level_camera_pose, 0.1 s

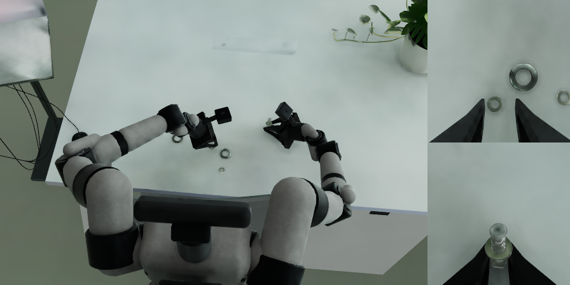R 176 1285 824, -77 46 44, 50 0 87, 17. L -3 1250 754, 48 87 11, 26 -2 -96, 30. Camera 1297, 0 86 51, 100 0 0
R544821456423546544550500587017 L499813438548587511526498404030

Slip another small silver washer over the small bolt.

R545822456423546544549500587000 L497818439547587512526499404031
